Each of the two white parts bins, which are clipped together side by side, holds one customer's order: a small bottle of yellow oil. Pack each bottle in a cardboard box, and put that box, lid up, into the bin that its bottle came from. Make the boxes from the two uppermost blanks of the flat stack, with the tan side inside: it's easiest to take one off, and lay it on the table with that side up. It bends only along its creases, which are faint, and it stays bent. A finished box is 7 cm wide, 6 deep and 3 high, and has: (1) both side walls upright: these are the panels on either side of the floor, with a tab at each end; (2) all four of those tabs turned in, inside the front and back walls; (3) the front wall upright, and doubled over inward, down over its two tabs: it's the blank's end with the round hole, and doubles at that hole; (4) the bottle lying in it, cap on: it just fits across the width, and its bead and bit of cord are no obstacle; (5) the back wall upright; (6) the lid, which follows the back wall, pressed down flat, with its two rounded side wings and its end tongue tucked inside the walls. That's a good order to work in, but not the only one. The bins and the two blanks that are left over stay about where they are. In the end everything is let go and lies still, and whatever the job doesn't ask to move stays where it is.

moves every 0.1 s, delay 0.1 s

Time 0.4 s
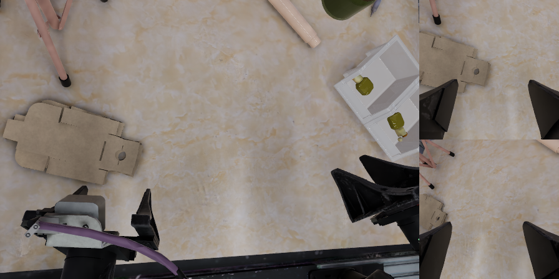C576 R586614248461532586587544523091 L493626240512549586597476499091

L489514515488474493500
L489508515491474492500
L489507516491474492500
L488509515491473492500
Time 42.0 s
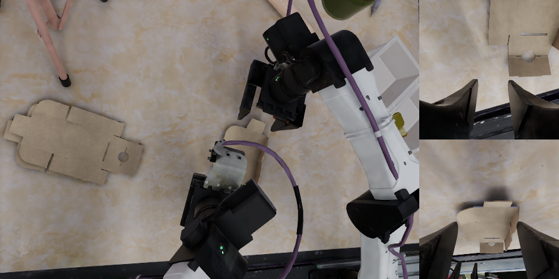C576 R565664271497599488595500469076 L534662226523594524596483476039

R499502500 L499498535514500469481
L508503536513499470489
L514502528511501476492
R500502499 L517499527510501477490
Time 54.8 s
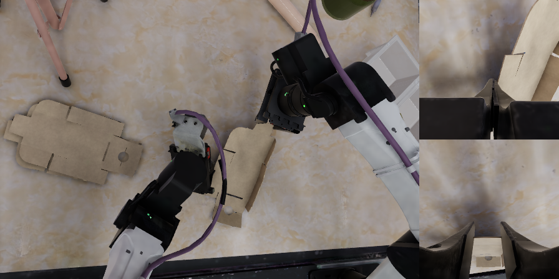C576 R568660270503599512595501468034 L543671248564562546575437481000

R502500498 L499484494502504498500
R502500498 L500481493502503498500
R502500498 L502480491502504499500
R502500498 L506484491501503499500
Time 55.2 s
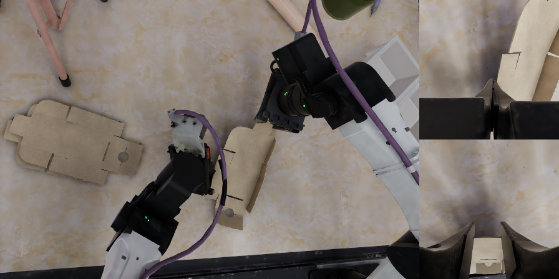C576 R568660271503599512595501468034 L542668248564561546575436480000

R502500498 L508489492501503499500
R502500498 L512492493501503499500
L513492494501502499500
L514491495502502498500
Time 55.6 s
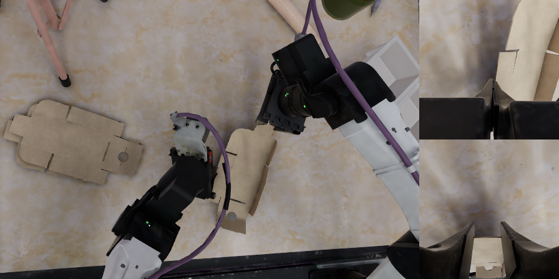C576 R569660270504599510595499468034 L543667246564562545575437480000

R499500502 L515491495502502498500
R498500503 L514490497501501497500
R497500503 L513490498501502497500
R497500503 L511490498501502496500
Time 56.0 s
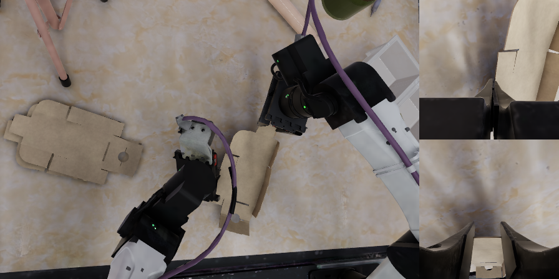C576 R570660269506599510595497469034 L545667245563563546576439479000

R496500503 L511490498501502496500
R496500503 L511491498501502496500
R497500503 L511491498501502496500
R497500503 L511491498501503496500
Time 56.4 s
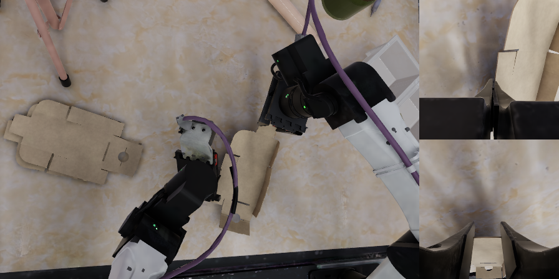C576 R570660269506599510595497469034 L545667245562563546577439480000

R497500502 L510491498501503496500
R497500501 L506493499501502497500
R502500498 L500498501
R505500495498498498490 L496501502
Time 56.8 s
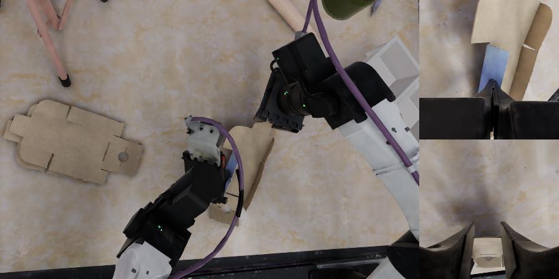C576 R567660271502599512594502467034 L549664244567560544573436477000

R506500494498498497490 L495502502
R505500495498498498490 L495503502
R504500496498498498490 L495503502
R505500496498498498490 L496502501
R504500496499498498490 L496502501
R504501496 L496502501
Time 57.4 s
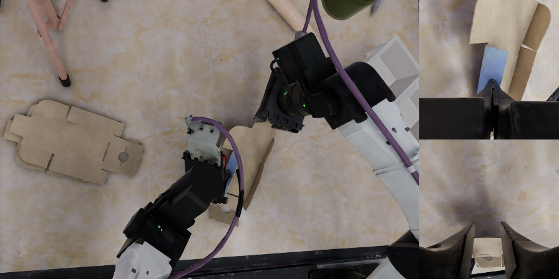C576 R567660271502599512594502467034 L549664244567560544573436477000

R503501497 L496502500
R503500497 L497502500
R503500498 L497502499
R503500498 L498502499
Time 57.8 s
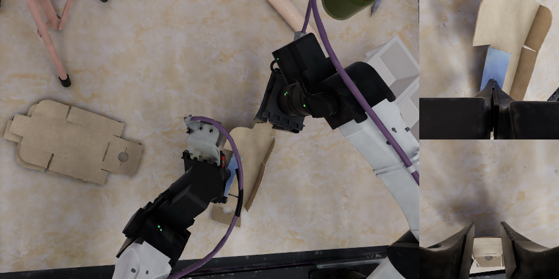C576 R568660271503599512595501468034 L549664244567560544573436477000

R502500499 L498502499
R502500499 L498503498
L498503498
L498503498
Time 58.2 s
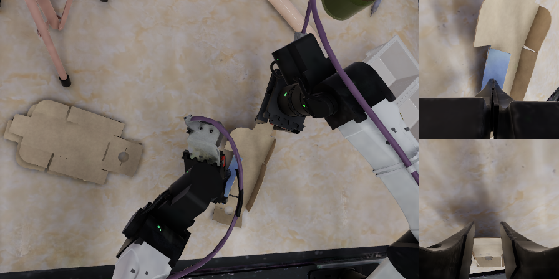C576 R568660270504599511595500468034 L549664244567560545573435477000

L498503499
L499503499
R499498500 L499502499
L499502499
L494503502
R500497501 L489503505
R499497501 L480504511
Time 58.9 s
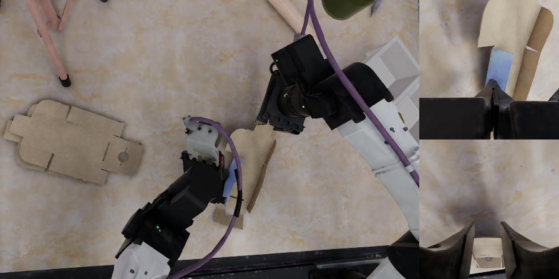C576 R569661270504599511595499468034 L547664245566560545574436477000

R499498501 L474505515500500500500
R499498501 L480505517
R499498501 L489504518499503499500
R499497502 L502506524499505498500
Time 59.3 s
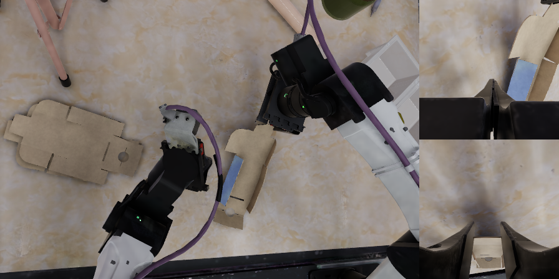C576 R569661270504599511595499468034 L538666251563561549576437481000

R499497502 L510507533499505498500
R499498502 L517501536500504498500
R499498501 L521494533501504497500
R499498501 L520491522501504497500
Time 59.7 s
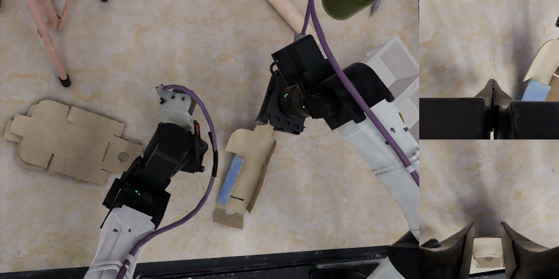C576 R569661270504599511595499468034 L538669260563562548576438481000

R499498501 L516493514500504498500
L512498505499503498500
L511500502498503499500
L518501499498503498500
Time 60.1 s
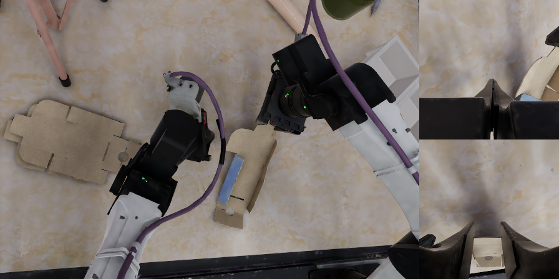C576 R569660270504599511595500468034 L541667264563560548575437480000

L524500498498503498500
L528500497499503498500
L530498497
L526497499
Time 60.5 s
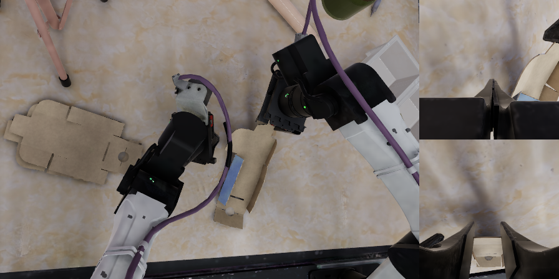C576 R569660270504599511595500468034 L544668262565561546575438477000

L524496502
L522495503499498497500
L521495504499498497500
L517496505499498497500
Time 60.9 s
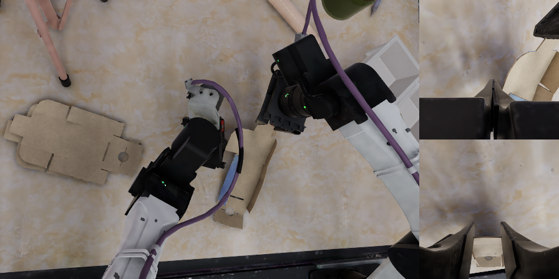C576 R569660270504599511595500468034 L549668260565561545575438477000

L514496506
L508496507
L504494507
L499493508
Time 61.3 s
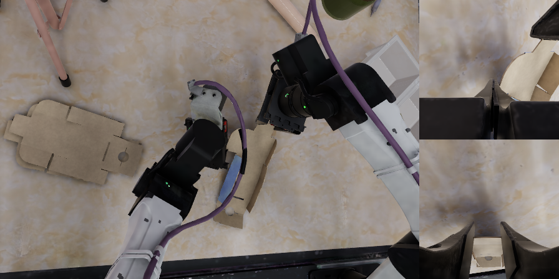C576 R569660270504599511595500468034 L550667260565561545575438478000

L495492508
L495492508
L499491505
L504491501501502498500
L505487499501503497500
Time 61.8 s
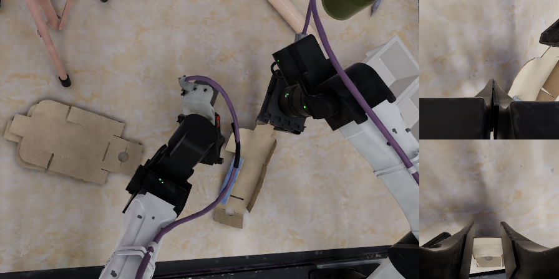C576 R569660270504599511595500468034 L547668262563562547576438481000

L505484498501503497500
L503478496501503497500
L502474494501502497500
L502478495501502498500
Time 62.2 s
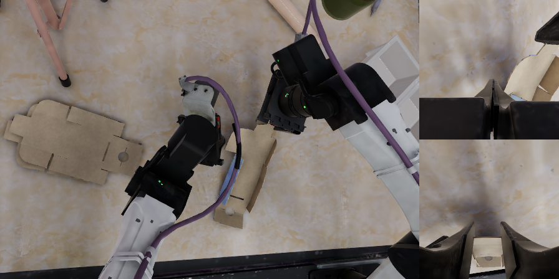C576 R569660270504599511595500468034 L546665261563562547576438480000

L503485496500502498500
L504493497
L504497498
L505496499
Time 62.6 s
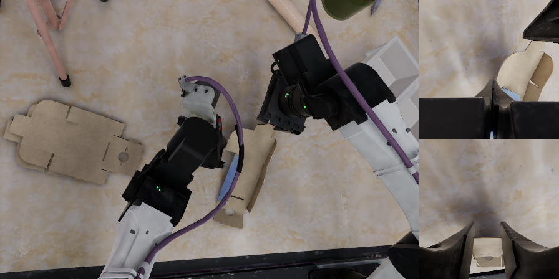C576 R569660270504599511595500468034 L546662261564561547575437480000

L505496499
L505495500
L505495501
L504495502
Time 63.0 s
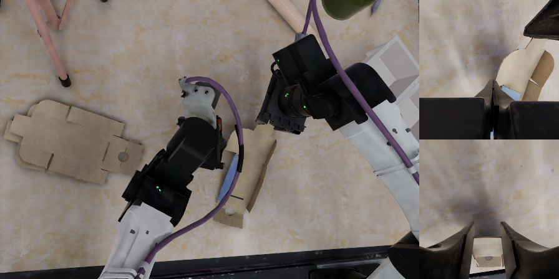C576 R568660270504599512595500468034 L546662260564561546575437480000

L504495502
L503497502
hold
hold
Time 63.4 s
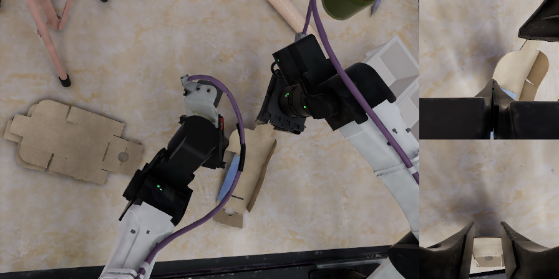C576 R568660270504599512595500468034 L547661260565560546574436479000

hold
L496501502
L493501503
L489503505
L486505506
L488505504
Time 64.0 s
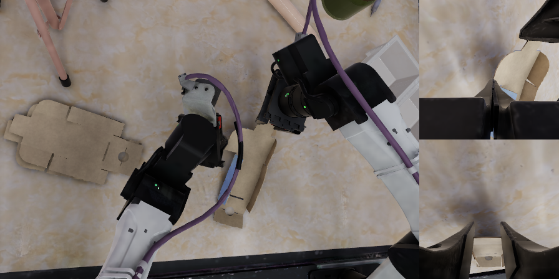C576 R568660270504599512595500468034 L545660261566560546574436479000

L493509503
L497513501
L498515502
L497515503
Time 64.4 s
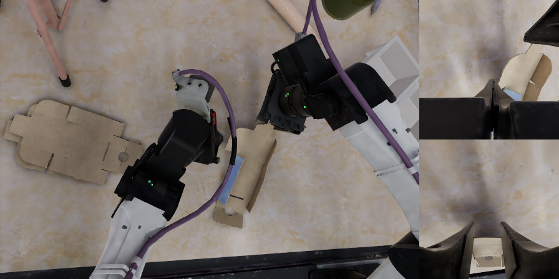C576 R568660270504599512595500468034 L544661263566560546574436479000

L499514503
L502511502
L505511501
L505510501
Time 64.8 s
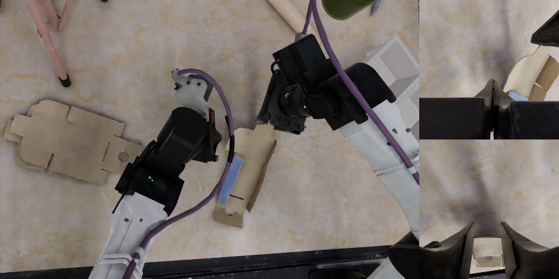C576 R568660270504599512595500468034 L544663263565560545574436479000

L503509501
L503506501
L503505500
L502505500
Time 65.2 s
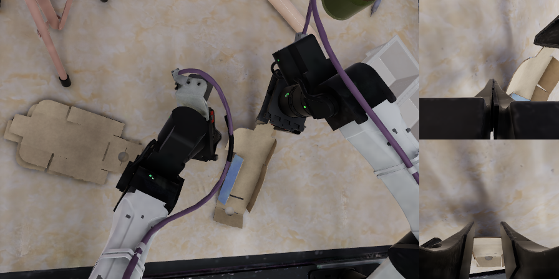C576 R568660270504599512595500468034 L544665264565560545574436479000

L502505500
L501505500
L500505500
L499503500
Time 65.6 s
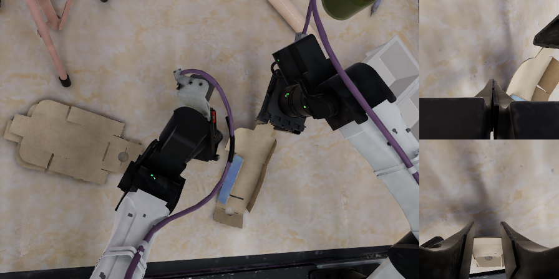C576 R568660270504599512595500468034 L545665264566560545573436478000

L498503500
L498502499
L498503498
L499503498
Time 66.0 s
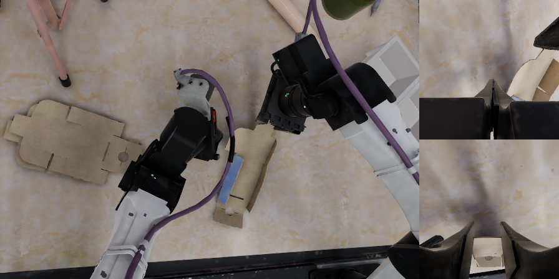C576 R568660270504599512595500468034 L545665264566560546574436478000

L499503498
L499503498
L499503498
L499502498
L499502498
L499502498
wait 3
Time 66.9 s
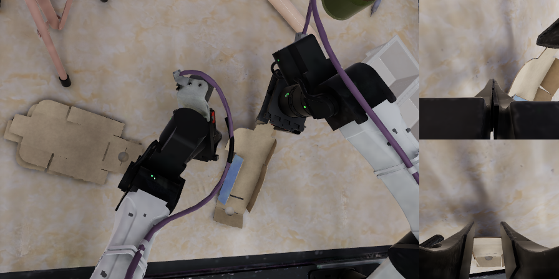C576 R568660270504599512595500468034 L544666264565560546574436479000

hold
L505500499
L509501498500501500500
L515502496500502500500
L517501497
L514498501501501499500
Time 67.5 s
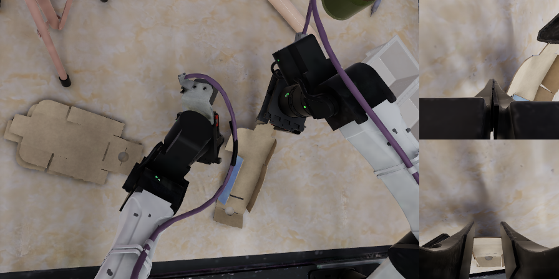C576 R568660270504599512595500468034 L547668262566562544574437478000

L513493504
L512490506502499498500
L513488507503499497500
L515488506503499497500
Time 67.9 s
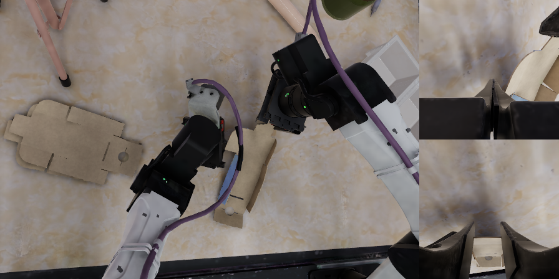C576 R568660270504599512595500468034 L549669259566563542575437477000

L515487507503499497500
L515487507503498498500
L513486509503498498500
L511486510503499497500
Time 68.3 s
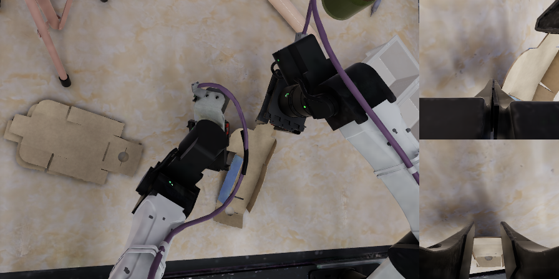C576 R568660270504599512595500468034 L551670258565563542575438477000

L510486510502499497500
L508487510502499497500
L508487510502499497500
L507486510502499497500
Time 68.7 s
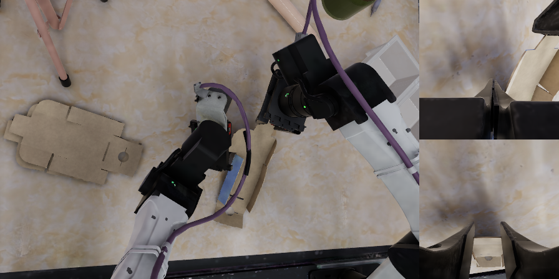C576 R569660270504599512595500468034 L552669258565563543575438477000

L506488508502499497500
L504493504
L501498501
hold
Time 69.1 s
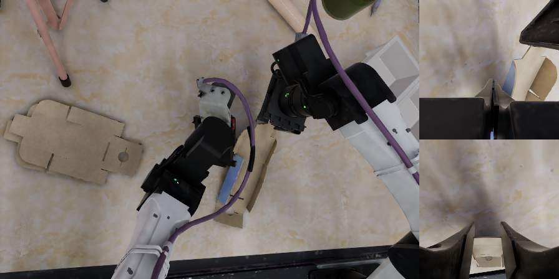C576 R569660270504599512595500468034 L554667261566561544574436477000

hold
L496498501
L491497502
L486496504
L482495504
L483495502
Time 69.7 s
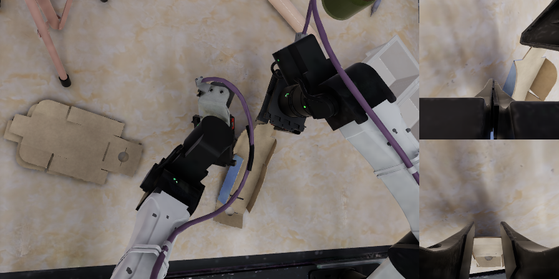C576 R568660270504599512595500468034 L553666261566560544573436478000

L487495499
L492492493501503501500
L492489491501504501500
L491485489501503501500
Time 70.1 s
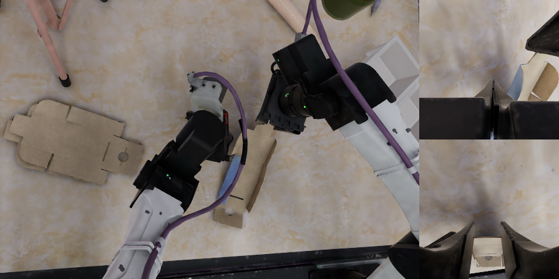C576 R568660270504599512595500468034 L551666263566560545573435479000

L490482488501503501500
L490487489501503502500
L491493490500503502500
L494500490499503502500
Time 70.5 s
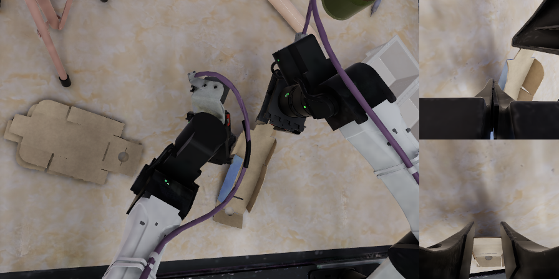C576 R568660270504599512595500468034 L550660262567558546572435477000

L497503489499503502500
L501502489499502502500
L502502490
L503502489
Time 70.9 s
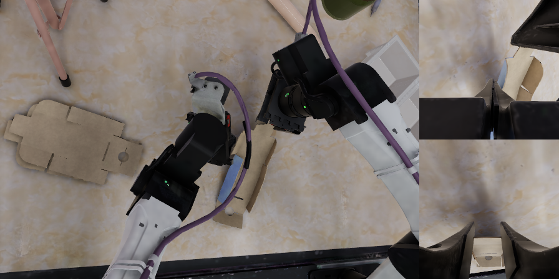C576 R568660270504599512595500468034 L551660262567559545572435477000

L503502491
L503502493
L504501493
L502501494
